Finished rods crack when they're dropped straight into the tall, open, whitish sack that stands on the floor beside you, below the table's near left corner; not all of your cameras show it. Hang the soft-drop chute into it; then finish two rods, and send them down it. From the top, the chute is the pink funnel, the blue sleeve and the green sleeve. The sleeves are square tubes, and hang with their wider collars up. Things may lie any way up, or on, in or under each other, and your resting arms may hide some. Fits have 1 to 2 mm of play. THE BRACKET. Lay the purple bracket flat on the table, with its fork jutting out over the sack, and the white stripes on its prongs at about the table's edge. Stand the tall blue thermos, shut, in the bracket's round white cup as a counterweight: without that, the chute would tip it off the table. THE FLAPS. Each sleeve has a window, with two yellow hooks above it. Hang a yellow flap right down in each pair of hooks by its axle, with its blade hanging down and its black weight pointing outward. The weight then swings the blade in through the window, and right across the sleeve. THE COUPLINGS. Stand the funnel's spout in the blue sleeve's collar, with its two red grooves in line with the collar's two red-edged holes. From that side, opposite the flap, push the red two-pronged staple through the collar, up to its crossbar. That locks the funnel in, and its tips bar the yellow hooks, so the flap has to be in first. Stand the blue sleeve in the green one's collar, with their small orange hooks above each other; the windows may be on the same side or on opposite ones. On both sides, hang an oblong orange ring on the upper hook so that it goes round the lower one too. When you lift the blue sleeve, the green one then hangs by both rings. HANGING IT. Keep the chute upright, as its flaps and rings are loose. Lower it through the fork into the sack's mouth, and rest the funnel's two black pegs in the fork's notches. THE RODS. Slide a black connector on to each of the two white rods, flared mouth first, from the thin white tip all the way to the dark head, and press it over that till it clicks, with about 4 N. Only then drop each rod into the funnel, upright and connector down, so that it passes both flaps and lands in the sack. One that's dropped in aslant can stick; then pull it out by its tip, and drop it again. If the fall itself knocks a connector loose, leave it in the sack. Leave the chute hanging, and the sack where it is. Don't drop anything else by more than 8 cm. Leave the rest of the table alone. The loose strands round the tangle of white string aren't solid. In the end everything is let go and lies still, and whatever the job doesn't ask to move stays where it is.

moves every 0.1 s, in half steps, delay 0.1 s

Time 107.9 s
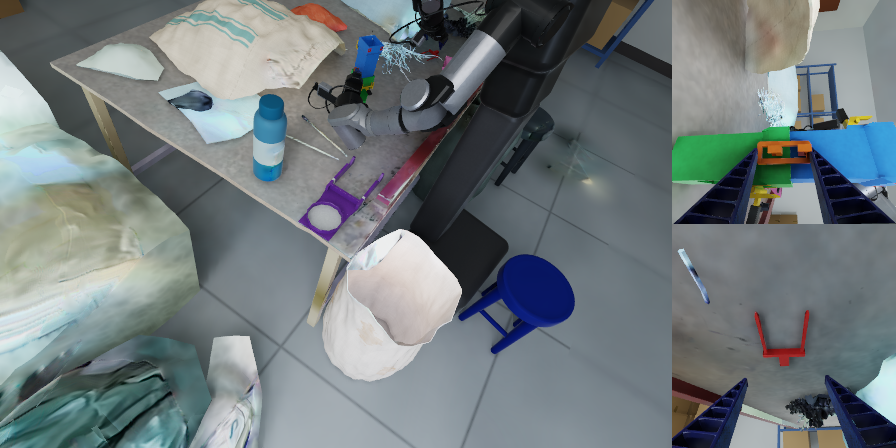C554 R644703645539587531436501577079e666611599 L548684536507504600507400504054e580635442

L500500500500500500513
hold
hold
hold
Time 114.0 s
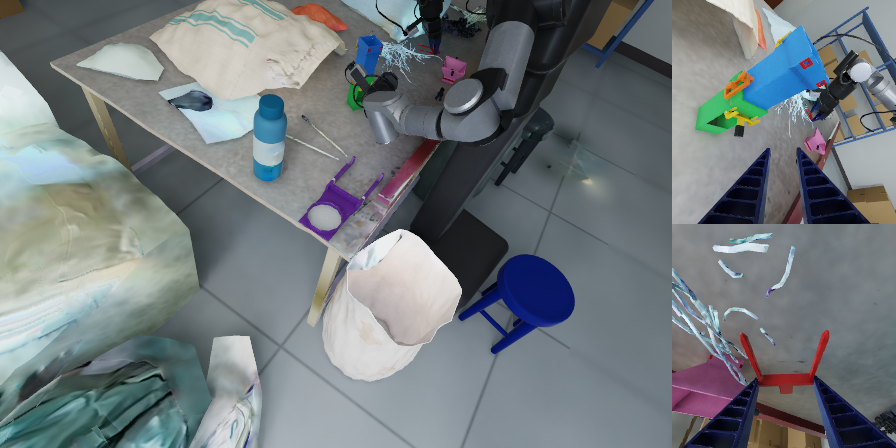C554 R640701625535594499486506599056e664610598 L565669513509524597557419515028e592611406

R474498459494520502490 L536500518497504520500
R475498461494520502490 L536504518496504518500
R470498447492530503490 L541510524495506529500
R473498458494520502490 L534504519497506520500
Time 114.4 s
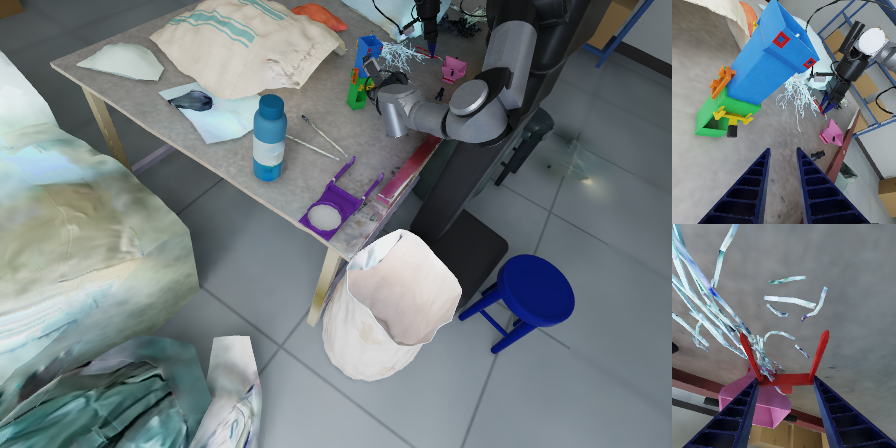C554 R635700615532594488505511599056e660610596 L572671517507529595572432515028e594610404

R476498458494520502490 L533504520499506518500
R468500444492528503490 L537512525496506528500
R476502455494520502490 L531506521499504518500
R476502455493522500490 L531504524499506518500e488500504
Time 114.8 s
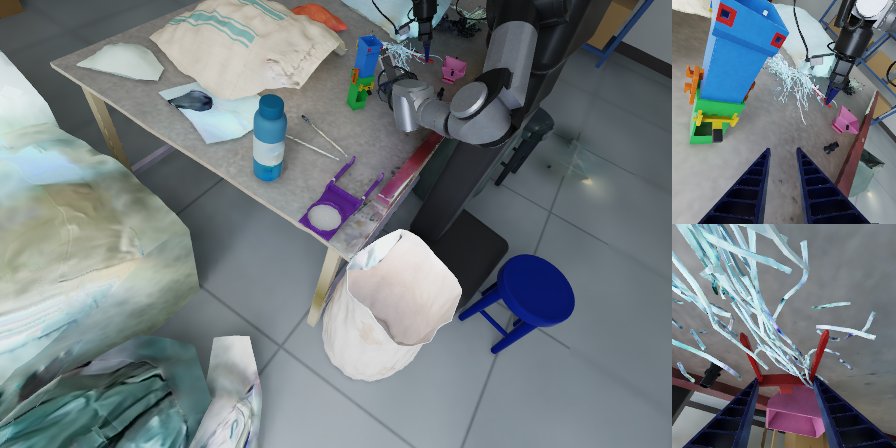C554 R629700606527594479522515596056e658611595 L579672521506532594583446513028e595610404

R469502443493528500490e492498496 L535510529496508528500e480502507
R475500454494520502490e497496500 L533504523499508521500
R478500464496518501490 L531504524499506521500
R469502449493528500490 L533510530499506528500
